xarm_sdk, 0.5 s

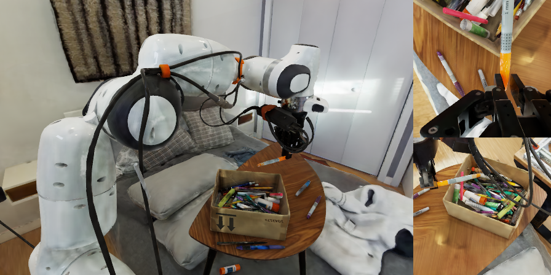R 610 -190 192, 2 2 -100, 51 86 3, 10. Camera -60 -333 586, 73 52 -45, 57 -82 -3
arm.set_servo_cartesian([610.3, -190.4, 192.1, 178.4, 0.3, 149.3])
arm.set_gripper_position(103)

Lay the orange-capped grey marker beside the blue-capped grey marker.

arm.set_servo_cartesian([694.9, -212.4, 167.4, 179.7, 0.1, 165.5])
arm.set_gripper_position(3)
